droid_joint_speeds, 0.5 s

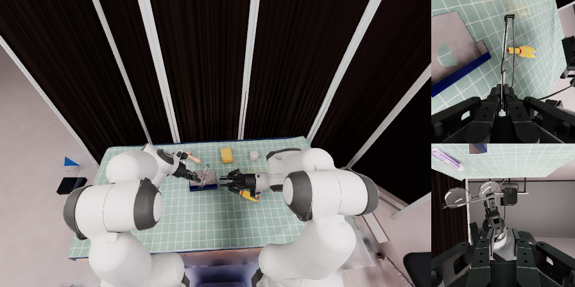R joints -24 8 21 -149 88 98 -21, 409 -26 218, 8 99 -9, -100 8 0, 24. L joints 11 3 -12 -140 -55 124 18, 449 106 168, -6 -68 -73, -40 -65 64, 3. Camera -116 9 1125, 65 0 -76, -2 -100 -2

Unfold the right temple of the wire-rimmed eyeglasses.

[-0.06, -0.15, -0.06, -0.06, -0.09, -0.10, 0.08, 0.72, -0.04, -0.09, 0.00, -0.06, -0.03, 0.00, -0.87, 1.00]
